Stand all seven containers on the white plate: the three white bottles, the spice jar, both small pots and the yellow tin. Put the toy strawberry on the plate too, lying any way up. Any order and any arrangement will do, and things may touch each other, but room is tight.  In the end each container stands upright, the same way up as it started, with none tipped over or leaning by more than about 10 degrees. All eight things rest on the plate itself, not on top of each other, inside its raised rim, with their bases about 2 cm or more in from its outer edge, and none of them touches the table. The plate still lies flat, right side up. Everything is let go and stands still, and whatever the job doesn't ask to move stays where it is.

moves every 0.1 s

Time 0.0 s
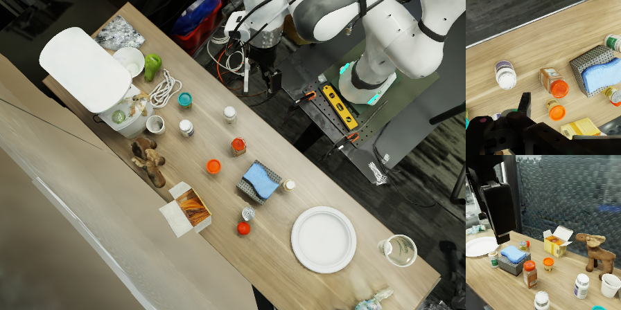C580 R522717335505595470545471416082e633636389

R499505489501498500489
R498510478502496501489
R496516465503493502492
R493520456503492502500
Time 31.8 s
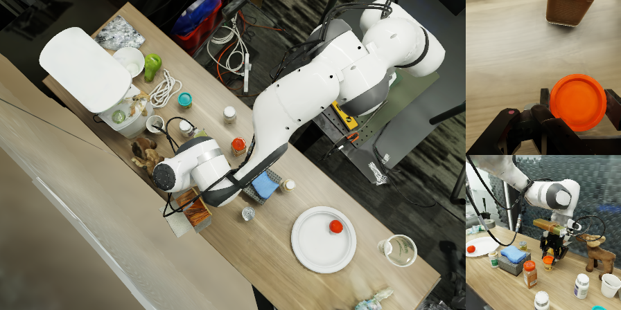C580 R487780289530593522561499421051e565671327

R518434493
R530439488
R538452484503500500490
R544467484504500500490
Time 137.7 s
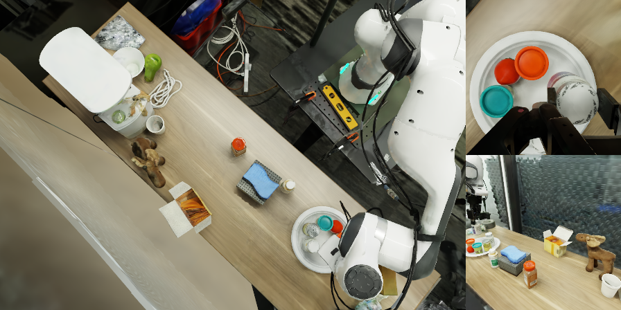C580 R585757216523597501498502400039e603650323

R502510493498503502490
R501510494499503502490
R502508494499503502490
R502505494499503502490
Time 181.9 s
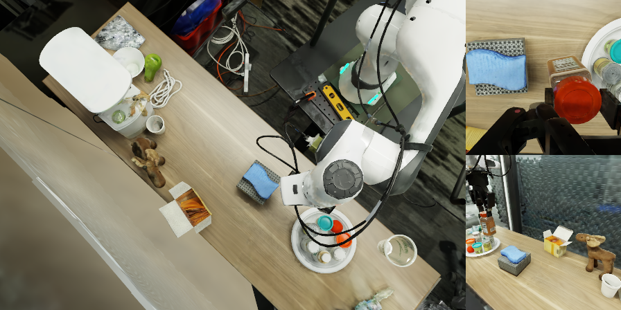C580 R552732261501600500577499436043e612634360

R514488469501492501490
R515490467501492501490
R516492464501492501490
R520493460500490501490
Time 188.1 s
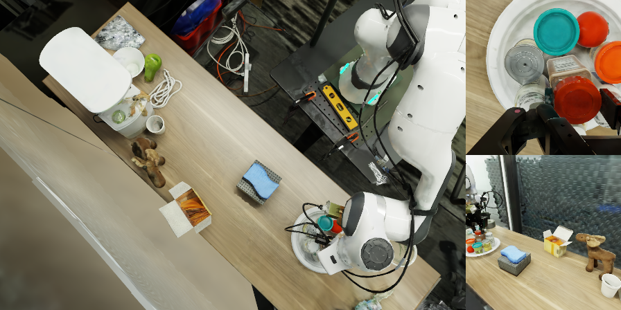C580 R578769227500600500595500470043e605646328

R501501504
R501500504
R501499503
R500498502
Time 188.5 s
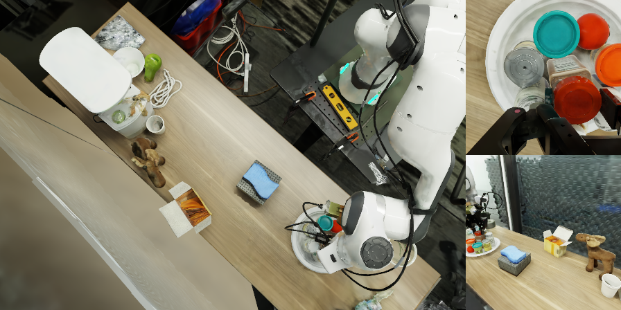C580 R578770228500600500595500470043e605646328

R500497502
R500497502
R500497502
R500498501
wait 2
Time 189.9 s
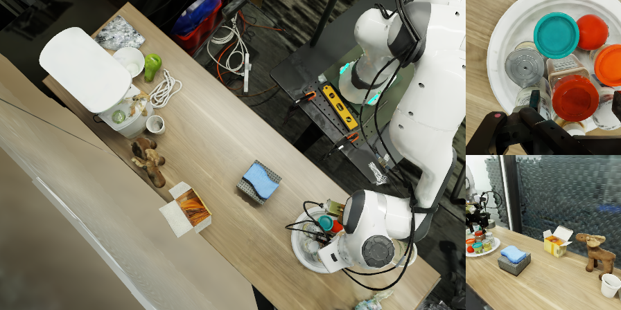C580 R578769228500600500595500470067e605645329

hold
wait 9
R500488500500500500515
R500475500501500500515
R500452500501500500513
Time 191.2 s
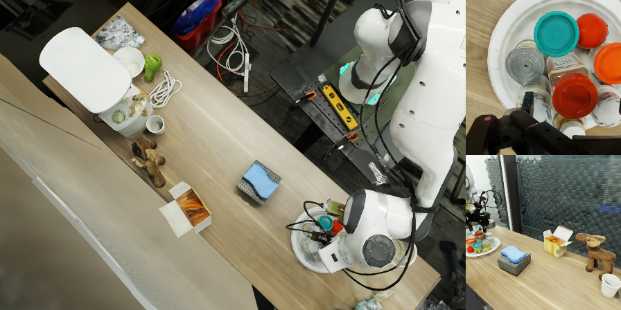C580 R578767228499600499595500470080e606645330

R500432501
R501428502
R503432503
R505450504
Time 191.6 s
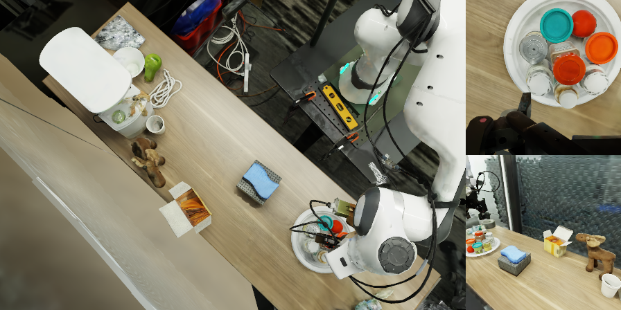C580 R576748227498600498595502470082e608641336

R506466504502500497500
R506482503502500497500
R506492502502500497500
R507497502502500497500
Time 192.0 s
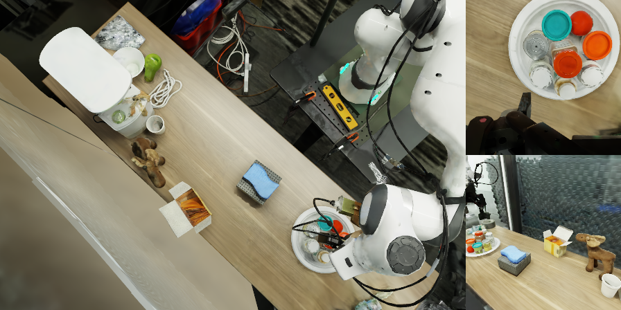C580 R576742228497600498595502469082e609639339

R507497502502499497500
R507497502502500497500
R507497502502500496500
R506497500502500497500
R504497499
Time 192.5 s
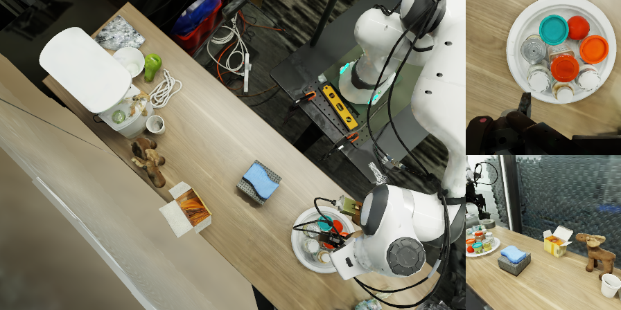C580 R578741229499600500595501469082e609639339

R502498498
R501500498
R500501498
R499502499
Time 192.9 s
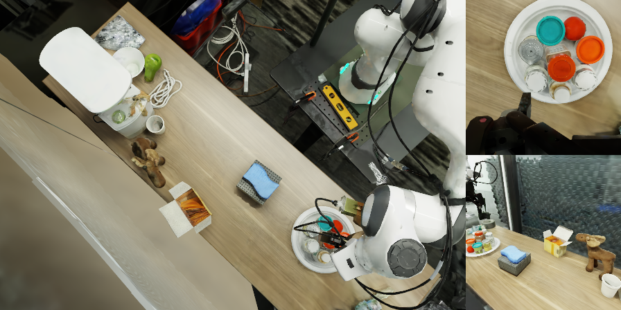C580 R578741228500600500595500469082e609639339

R499502499
R499502499
R499502499
hold
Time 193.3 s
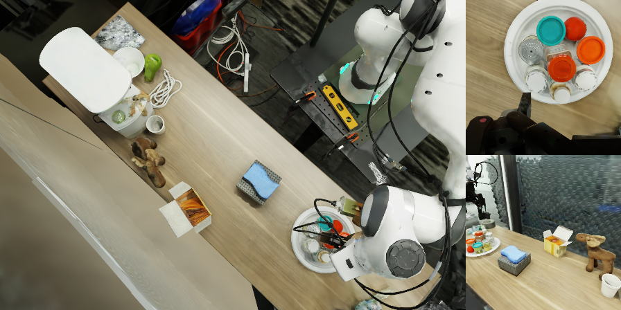C580 R578741228500600501595500470082e609640339

hold
hold
hold
hold
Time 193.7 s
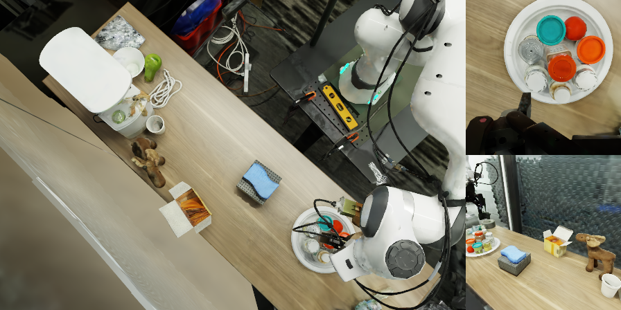C580 R578741228500600501595500470082e609640339

hold
hold
hold
hold
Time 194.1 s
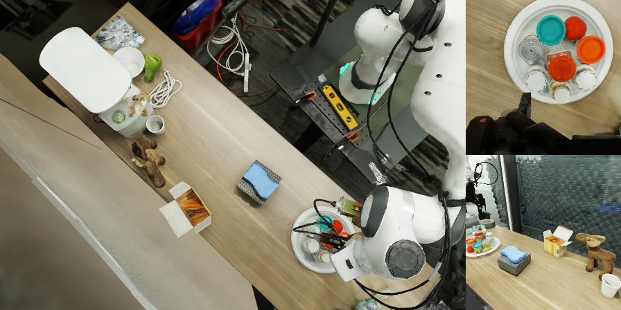C580 R578741228500600501595500470082e609640339

hold
hold
hold
hold
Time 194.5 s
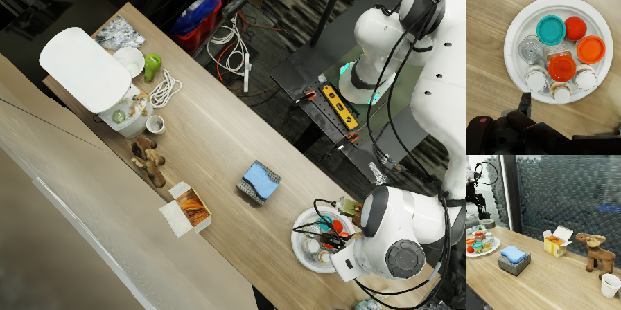C580 R578741228500600501595500470082e609640339

done
